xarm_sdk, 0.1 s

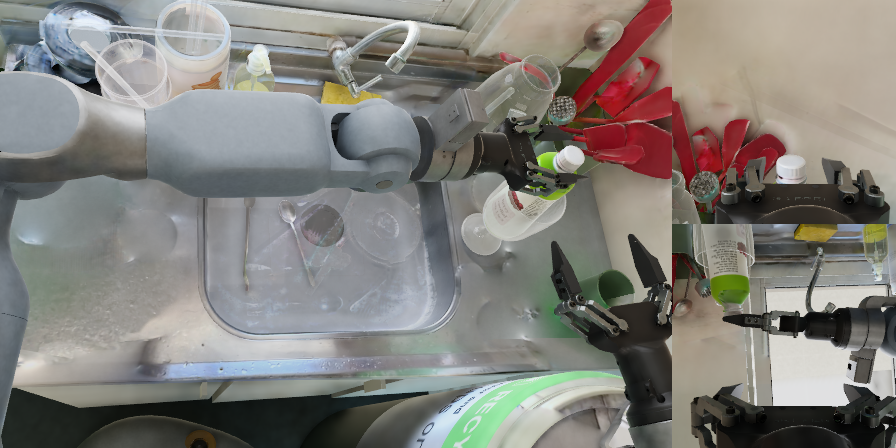R 441 -300 482, 89 44 -10, -43 90 7, 103. L 599 -323 393, 39 -91 -14, -91 -40 8, 60. Camera 137 48 988, 39 -14 -91, 25 -93 25
right.set_servo_cartesian([441.3, -299.6, 482.4, 146.0, 83.1, 172.0])
right.set_gripper_position(850)
left.set_servo_cartesian([599.4, -323.5, 393.1, 151.5, -80.9, -37.9])
left.set_gripper_position(497)

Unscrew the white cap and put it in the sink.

right.set_servo_cartesian([441.3, -299.5, 482.6, 147.1, 83.1, 173.1])
left.set_servo_cartesian([602.3, -326.3, 391.3, 153.6, -81.2, -39.8])
left.set_gripper_position(167)
